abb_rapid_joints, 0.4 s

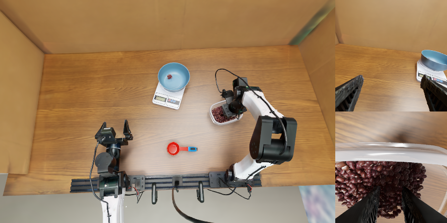R joints -6 105 65 -52 -1 -21, 316 -283 46, 1 0 -100, 27 -96 1, 31. L joints 4 1 1 -4 3 -5, 245 256 185, 100 1 -9, 2 -99 10, 89. Camera 31 26 908, 34 0 -94, -4 -100 -2
T_ROB_R: MoveAbsJ [-5.7,104.8,65.2,-51.7,-0.7,-21.3], vmax, fine, tool0;
T_ROB_R: g_MoveTo 31.1;
T_ROB_L: MoveAbsJ [4.3,1.2,0.6,-4.3,3.2,-5.4], vmax, fine, tool0;
T_ROB_L: g_MoveTo 88.8;

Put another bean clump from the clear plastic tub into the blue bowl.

T_ROB_R: MoveAbsJ [-5.8,107.2,65.1,-51.1,-1.1,-21.5], vmax, fine, tool0;
T_ROB_R: g_MoveTo 29.1;
